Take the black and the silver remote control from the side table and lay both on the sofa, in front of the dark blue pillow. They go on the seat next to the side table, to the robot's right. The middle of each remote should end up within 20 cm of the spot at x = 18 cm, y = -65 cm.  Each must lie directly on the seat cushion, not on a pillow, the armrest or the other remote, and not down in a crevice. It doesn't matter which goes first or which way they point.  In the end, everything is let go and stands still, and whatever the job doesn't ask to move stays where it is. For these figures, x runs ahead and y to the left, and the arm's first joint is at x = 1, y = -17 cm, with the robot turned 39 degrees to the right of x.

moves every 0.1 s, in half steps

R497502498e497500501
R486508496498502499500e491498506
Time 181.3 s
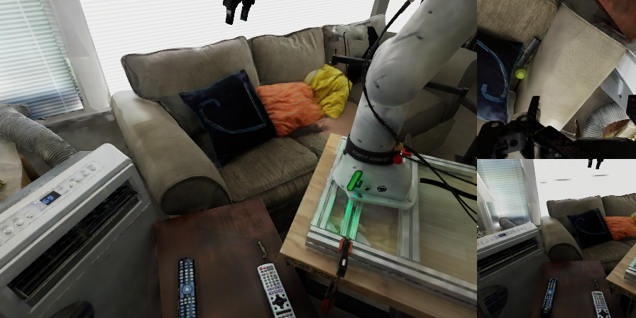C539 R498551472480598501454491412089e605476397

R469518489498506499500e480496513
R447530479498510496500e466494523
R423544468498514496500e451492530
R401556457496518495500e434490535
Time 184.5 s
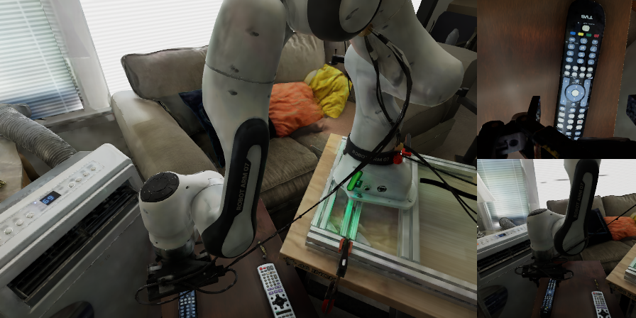C539 R466672336501600500404501472089e526515368

R491500496
R492500497
R494500498
R496502499
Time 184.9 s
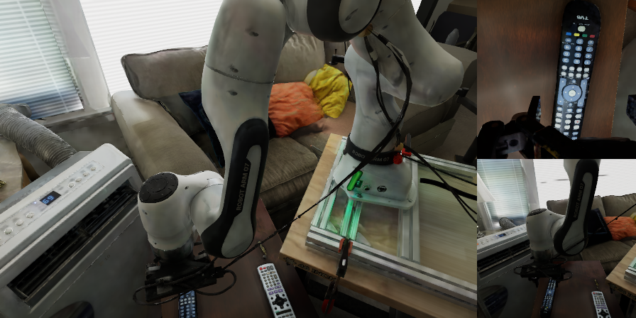C539 R465672336500600500404500473089e525515368

hold
hold
hold
hold
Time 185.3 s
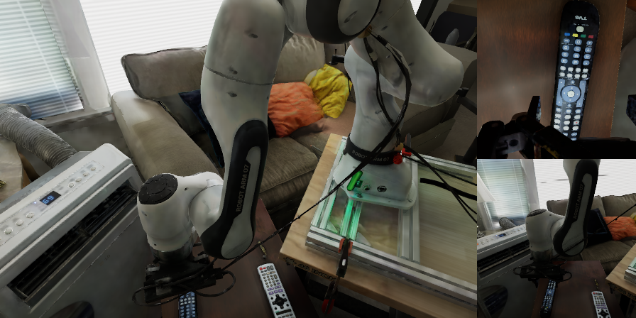C539 R465673336500600500404500473089e525516368

hold
hold
hold
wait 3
R503518507500508500500
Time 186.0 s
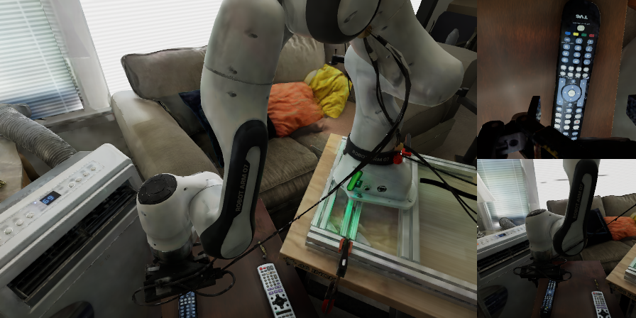C539 R465673336500600501404500473089e525516368

R506540513500514500500
R507558514500516500500
R503564509499514502500
R499562502496512502500
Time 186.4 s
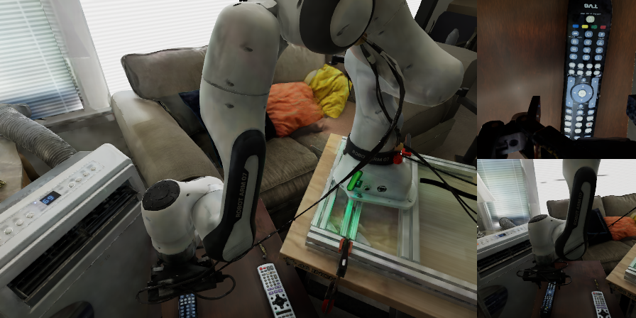C539 R467679339502600502402502479089e523519367

R495546497495510504500
R493536493495506504500
R491530492495506504500
R491526492495504504500
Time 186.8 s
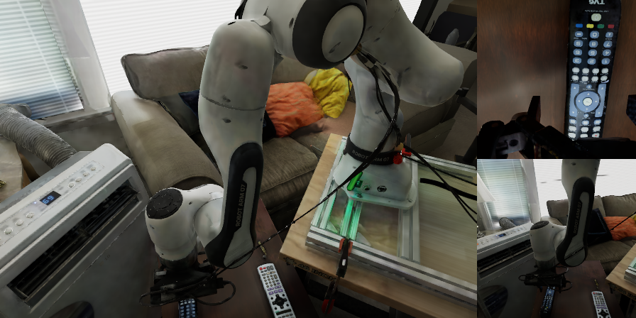C539 R467684339502600502402502481089e522524366

R491526492495504504500
R493522493495504504500
R493522493495504504500
R493524493495504504500
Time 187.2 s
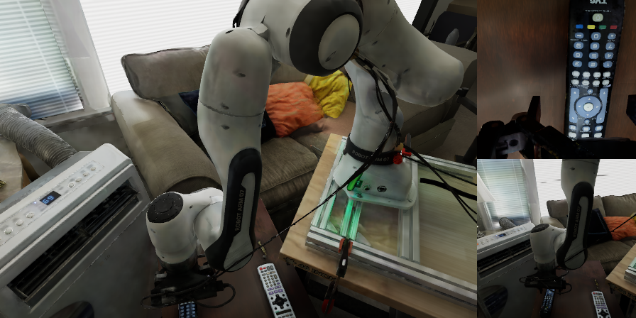C539 R467687339502600502402502481089e521526366

R493520493495504504500
R494516494495504504500
R494510494495504504500
R494506494495504504500
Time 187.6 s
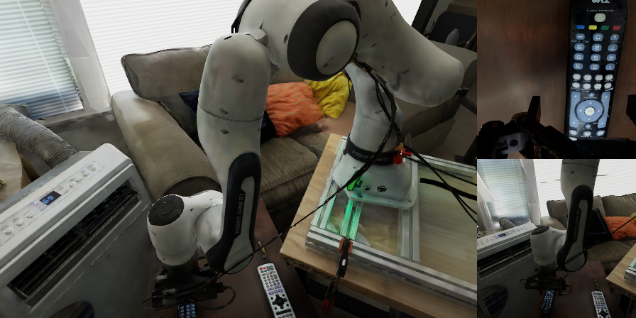C539 R467688339501600502402502481089e520528365

R494504494495504504500
R494504494496504502460
R496504495496502502460
R498504496497502501460
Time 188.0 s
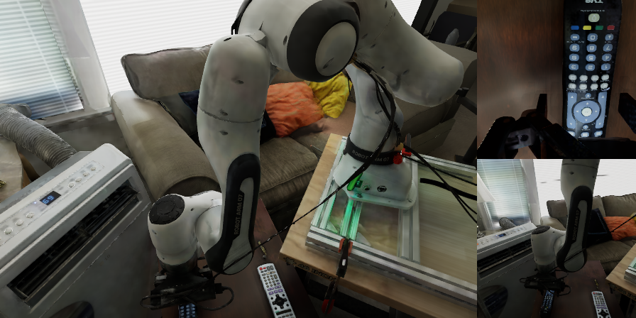C539 R466689339500600501401500483071e520528365

R499504497497500501460
R501502496498498499460
R502500497500498500460
R501500498500498500460
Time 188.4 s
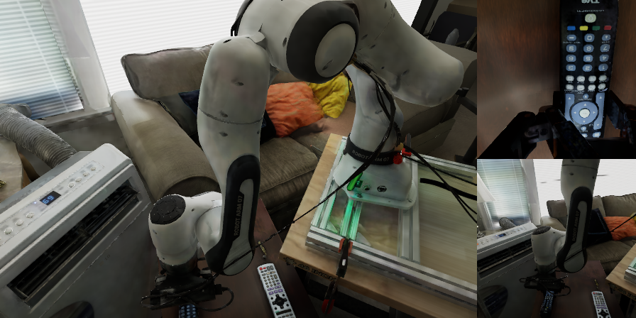C539 R466689338500600500401500484049e520528365

R501500498500498500460
R501500498500498500460
hold
hold
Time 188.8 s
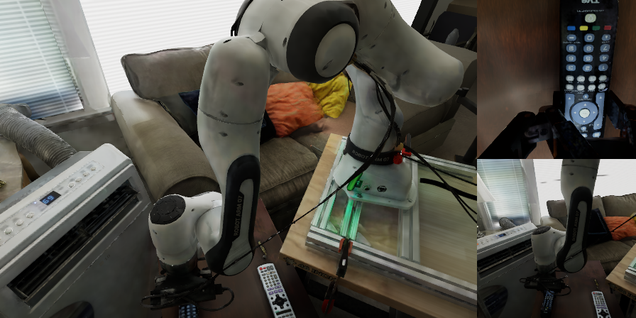C539 R466689338500600500401500483049e520528365

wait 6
R502476501
R503450502
R509412523
R518374545
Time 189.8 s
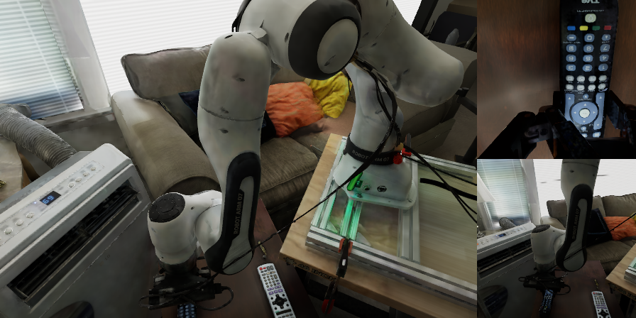C539 R465687338499600500402499482049e521527365

R537354582
R539380578
R552382599
R557398602502498494490
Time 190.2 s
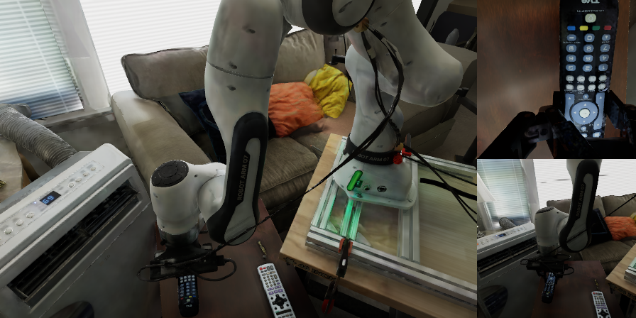C539 R467671346498600499402498482049e526512372

R560406606502496494490
R559414608502494497490
R559422603502494497490
R559430600501494498490
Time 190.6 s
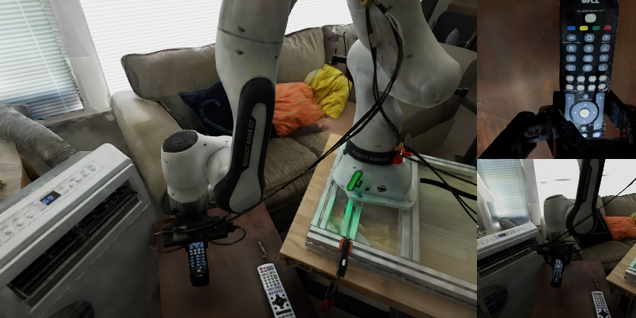C539 R472663360500600500402500480049e530502380

R557438599501494498490
R553444602500494500490
R551450601500492500490
R551454601501492503490
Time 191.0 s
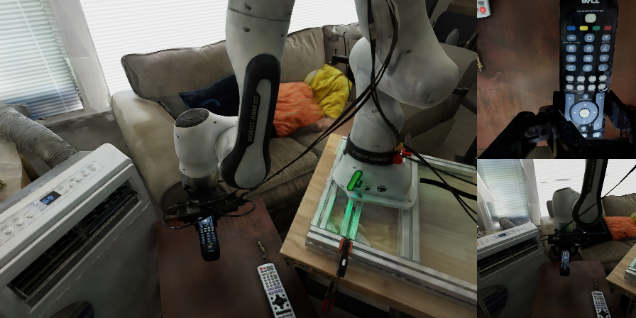C539 R478658374501600500402501478049e534496387

R551458598501492503490
R552460596501490503490
R552464596499490502490
R551466598499490502490
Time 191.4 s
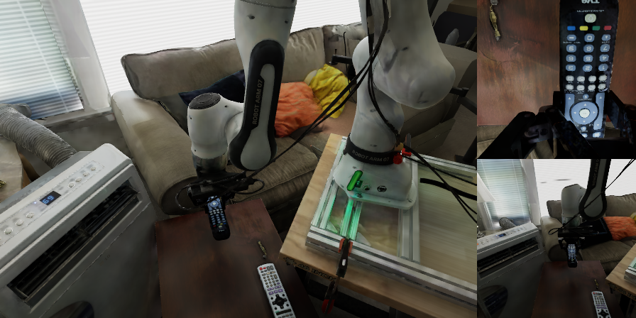C539 R483656387501600500403501475049e537493395

R551468598499490502490
R549470597501490503490
R548474594501490503490
R550476592501490503490
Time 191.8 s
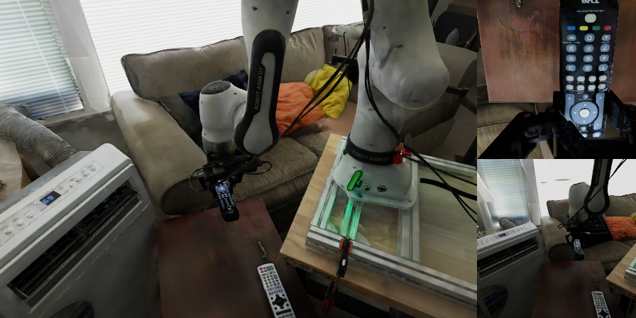C539 R489655402501600500404501471049e539491402

R550478592501490503490
R550478592501490503490
R550478592501490503490
R549480589501490503490
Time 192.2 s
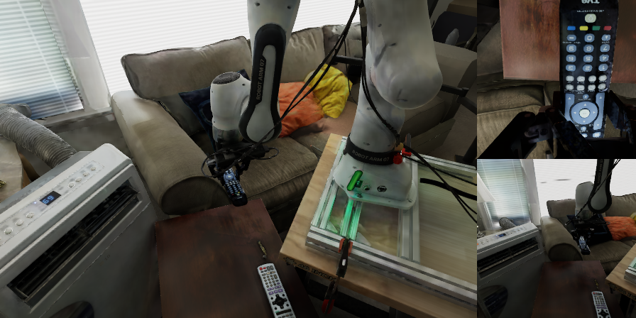C539 R494655415501600500406501467049e541490409

R549480589501490503490
R547482588499488502490
R547484588499488502490
R547486588501488503490
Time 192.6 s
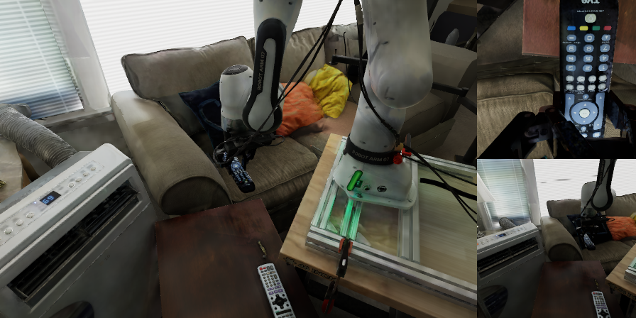C539 R499655427501600500407501463049e543490416

R547486588501490503490
R547492586501490503490
R547496586502490501490
R546504583501490503490
